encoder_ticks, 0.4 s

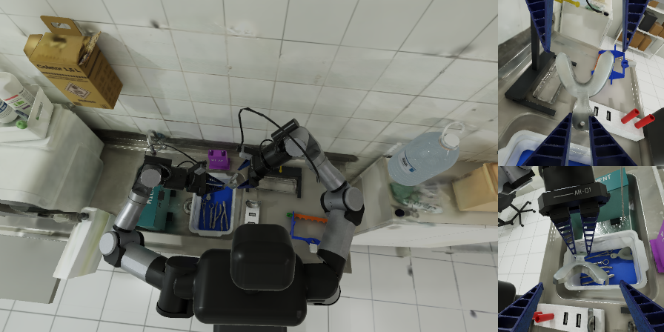R joints -87 -44 40 -77 -120 86 -114, 368 49 403, -25 75 -61, 93 2 -36, 92. L joints -31 67 -7 -103 128 74 133, 348 118 351, 1 -92 -39, -95 -13 29, 21. Camera 53 12 1326, 37 0 -93, 2 -100 1
1058,1549,2500,1170,678,3030,748,92,1691,2807,1972,873,3508,2894,3565,21

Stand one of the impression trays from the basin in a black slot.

1076,1562,2511,1142,691,2996,771,92,1691,2807,1972,873,3508,2894,3565,0
